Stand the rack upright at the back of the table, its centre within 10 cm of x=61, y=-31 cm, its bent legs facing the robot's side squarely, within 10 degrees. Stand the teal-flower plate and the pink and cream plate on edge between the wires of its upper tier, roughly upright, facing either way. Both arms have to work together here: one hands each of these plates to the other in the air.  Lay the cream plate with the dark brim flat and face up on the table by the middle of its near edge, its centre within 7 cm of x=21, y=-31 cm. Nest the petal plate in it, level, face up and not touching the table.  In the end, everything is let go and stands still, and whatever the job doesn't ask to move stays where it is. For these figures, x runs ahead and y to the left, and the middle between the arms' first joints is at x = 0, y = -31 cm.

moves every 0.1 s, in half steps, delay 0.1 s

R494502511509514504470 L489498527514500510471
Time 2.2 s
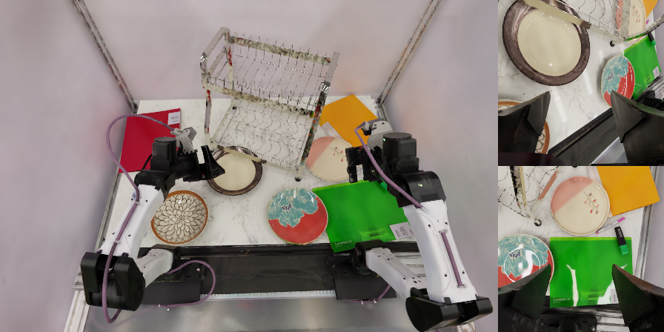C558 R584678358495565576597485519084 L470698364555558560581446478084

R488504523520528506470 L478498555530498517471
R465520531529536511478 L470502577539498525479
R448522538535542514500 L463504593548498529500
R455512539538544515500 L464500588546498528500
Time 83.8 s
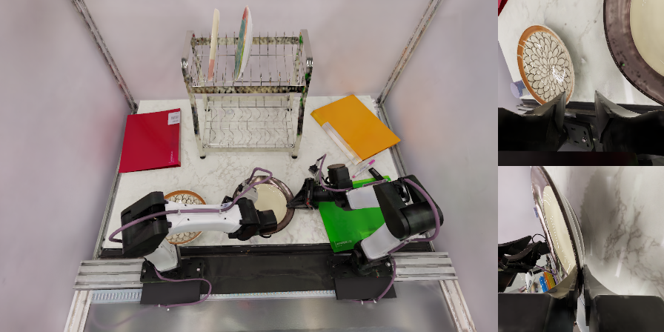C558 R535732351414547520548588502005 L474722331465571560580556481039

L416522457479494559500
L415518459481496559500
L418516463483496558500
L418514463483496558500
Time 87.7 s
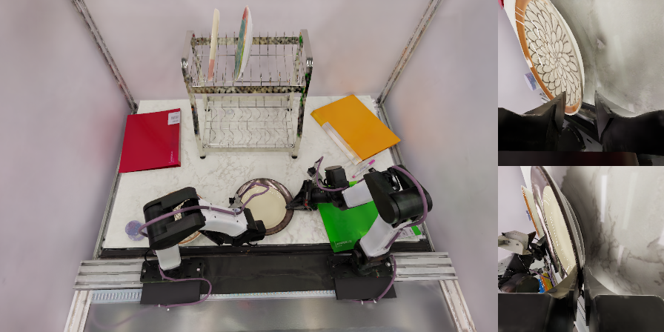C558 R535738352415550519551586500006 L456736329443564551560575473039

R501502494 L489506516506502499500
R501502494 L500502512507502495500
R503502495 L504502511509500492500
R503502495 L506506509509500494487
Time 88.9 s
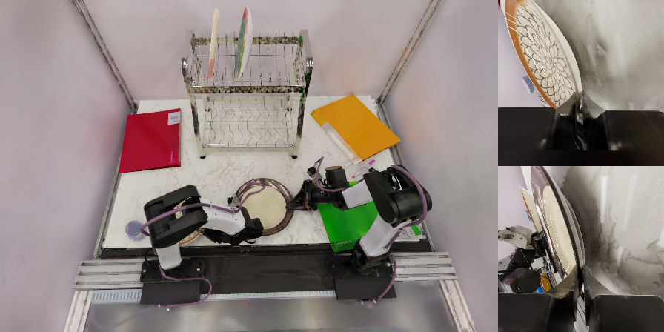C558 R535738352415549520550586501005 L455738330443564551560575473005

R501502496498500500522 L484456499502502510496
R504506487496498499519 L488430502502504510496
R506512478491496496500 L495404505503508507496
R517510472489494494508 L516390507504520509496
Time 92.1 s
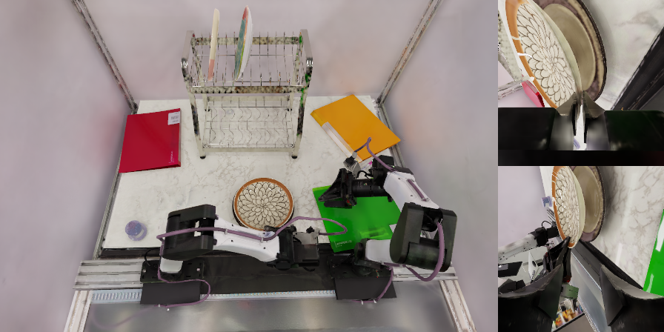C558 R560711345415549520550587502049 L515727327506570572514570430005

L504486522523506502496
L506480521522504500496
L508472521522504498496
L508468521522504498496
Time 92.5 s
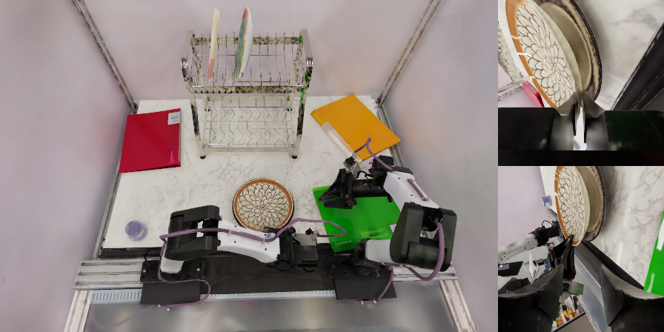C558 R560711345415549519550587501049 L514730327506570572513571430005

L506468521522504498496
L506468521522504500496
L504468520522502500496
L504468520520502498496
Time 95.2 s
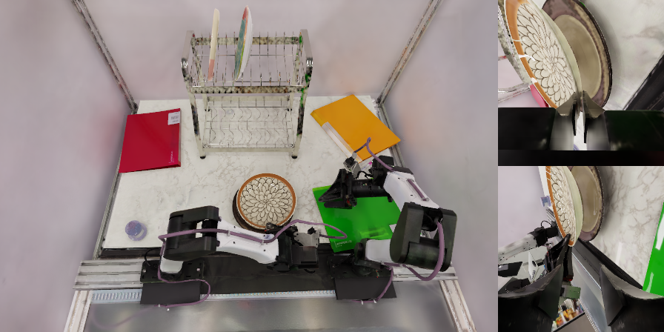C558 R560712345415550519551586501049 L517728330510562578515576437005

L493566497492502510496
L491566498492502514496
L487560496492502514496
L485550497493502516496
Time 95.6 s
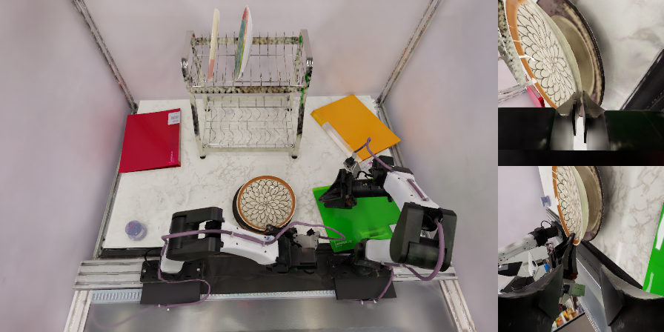C558 R560712345415550519551586501049 L517731329510562577515576437005

L485544497493502516514
L487540498493504516508
L480536500493500516514
L476536501491498516505
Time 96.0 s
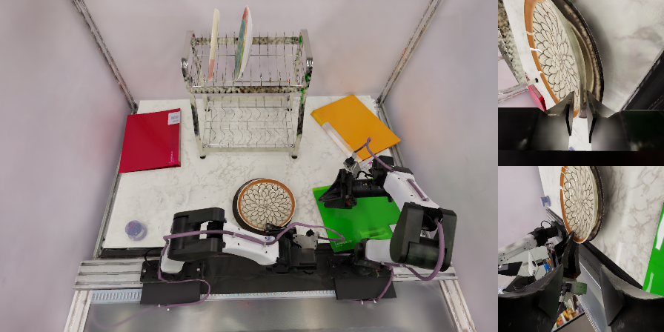C558 R560712345415550519551586501049 L516731330510561578514577438015

L472530493489496516510
L468524484489496516506
L470510469489496514514
L475498456488498512510
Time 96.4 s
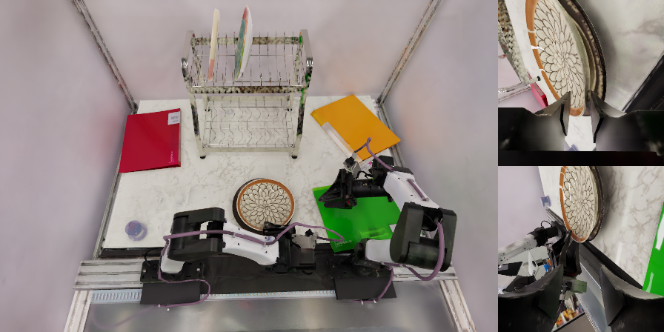C558 R560712345415550519551586501049 L514731330507561579512578439028

L480480447488498510507
L484468440487500509500
L487450445485498507515
L487440452485498505515
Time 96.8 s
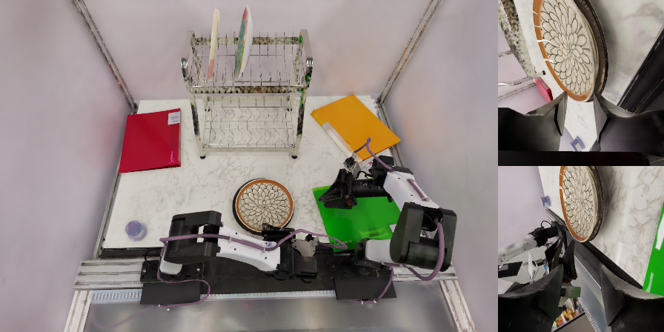C558 R560712345415550519551586501049 L514723324507560580510579440039

L491444465482498503511
L495452473484498501500
L492482479483498505500
L490508480483498509500
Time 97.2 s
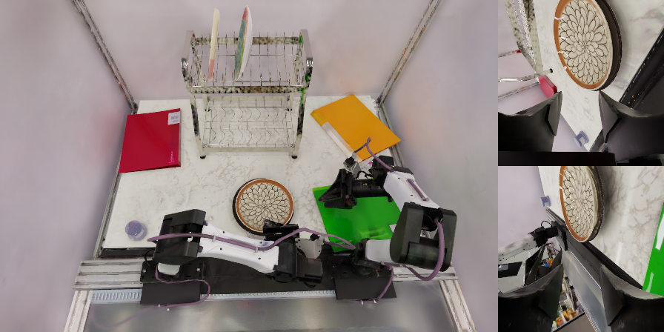C558 R560712345415550519551586501049 L515710322510559580514579440050

L488528480484498511500
L490534480484498511500
L494534479483498509500
L496534478483500507500
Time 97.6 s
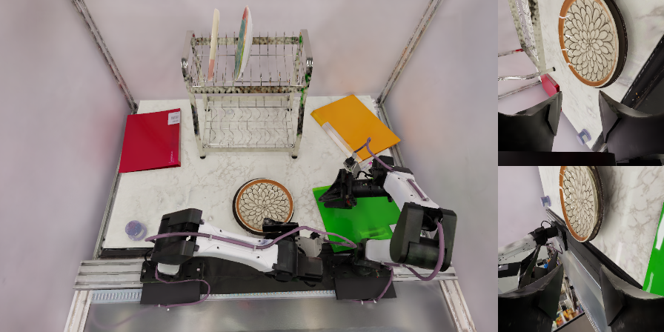C558 R560712345415550519551586501049 L514709322509559580513579440050

L498534478483500507500
L498534480483500507500
L499532482485500507500
L498528488489500506500
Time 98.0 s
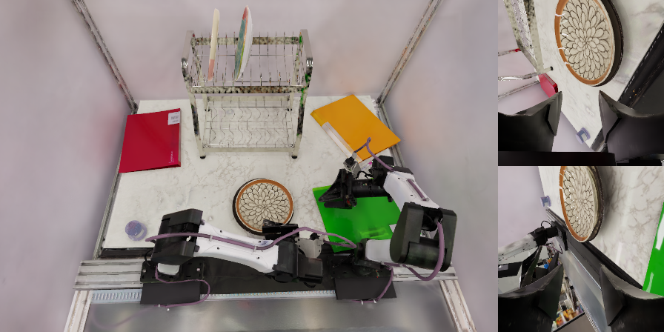C558 R560712345415550519551586501049 L514711321508563578512577437050

L498518492493500503500
L499508496
hold
hold
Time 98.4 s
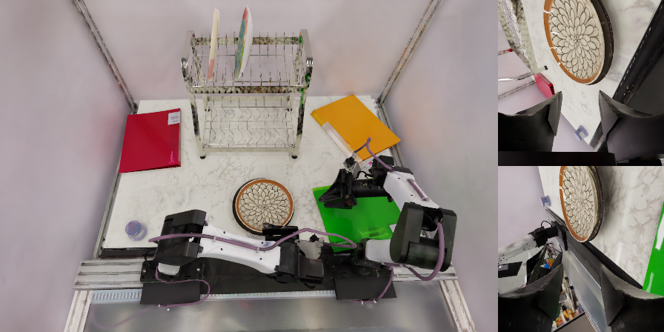C558 R560712345415550519551586501049 L514713319507566575511574434050

hold
hold
hold
hold
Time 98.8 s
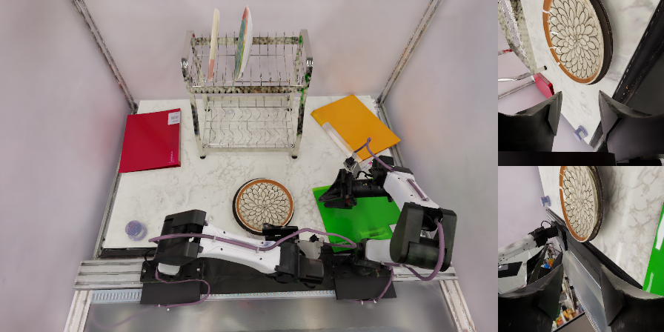C558 R560712345415550519551586501049 L514713319507566575511574434050

hold
hold
hold
hold
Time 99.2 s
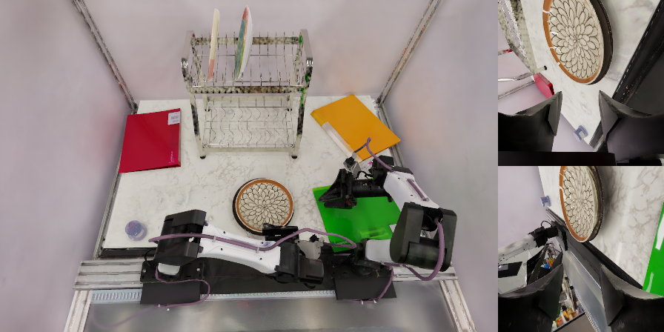C558 R560712345415550519551586501049 L514713319507566575511574434050

hold
hold
hold
hold
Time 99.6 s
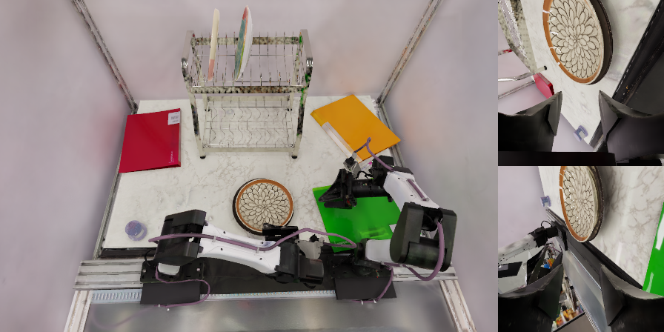C558 R560712345415550519551586501049 L514713319507566575511574434050

done
